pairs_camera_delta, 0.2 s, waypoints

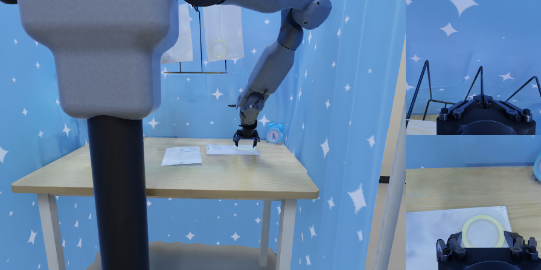R 204 56 1199, 5 60 80, 100 2 -7, 75. L -26 -568 1127, 32 57 75, 95 -22 -23, 5. Camera 339, 0 -97 -23

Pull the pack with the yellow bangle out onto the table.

R: position x=+3 y=-11 z=-30 rotation rx=+0.7 ry=-0.9 rz=-0.3 grip=-17 | L: position x=+0 y=+0 z=+0 rotation rx=+0.0 ry=+0.0 rz=+0.0 grip=-5
